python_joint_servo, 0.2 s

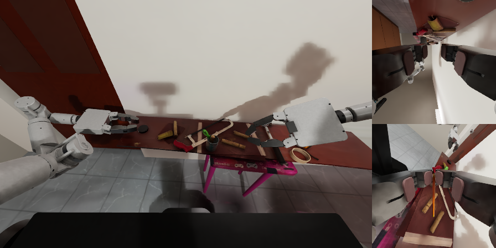R joints 53 66 -94 -89 45 -67 21, 410 -278 205, 14 83 -54, 85 17 49, 16. L joints -137 -80 54 -64 -68 125 -102, 562 291 136, 8 -98 -20, 100 8 5, 48. Torso joints 97. Base. Camera 59 0 633, 71 0 -70, 0 -100 0
right.servo_j([0.916, 1.159, -1.637, -1.556, 0.785, -1.176, 0.358])
right.gripper.move(0.016)
left.servo_j([-2.387, -1.388, 0.939, -1.111, -1.181, 2.187, -1.778])
left.gripper.move(0.048)
torso.move(0.097)
base.move(0.000, 0.000, 0.000)

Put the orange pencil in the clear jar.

right.servo_j([0.744, 1.101, -1.551, -1.540, 0.973, -1.233, 0.435])
left.gripper.move(0.045)
base.move(0.000, 0.000, 0.001)
